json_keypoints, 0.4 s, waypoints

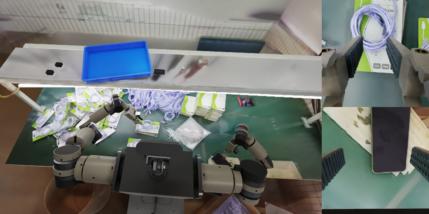R 207 -474 79, -26 -3 -97, -68 72 16, 76. L 414 161 89, -7 -45 -89, -100 0 8, 30. Camera -107 -5 1242, 50 2 -87, 7 -100 2
{"right": {"points": [238.2, -471.0, 194.4, 239.6, -508.8, 70.9, 175.0, -440.1, 86.1]}, "left": {"points": [422.4, 215.3, 195.7, 389.6, 160.8, 90.9, 439.1, 161.0, 87.1]}}

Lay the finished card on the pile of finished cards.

{"right": {"points": [238.2, -470.8, 194.3, 239.6, -508.8, 70.8, 174.9, -440.0, 86.0]}, "left": {"points": [383.7, 191.6, 199.3, 341.8, 165.7, 87.1, 386.8, 142.9, 86.9]}}
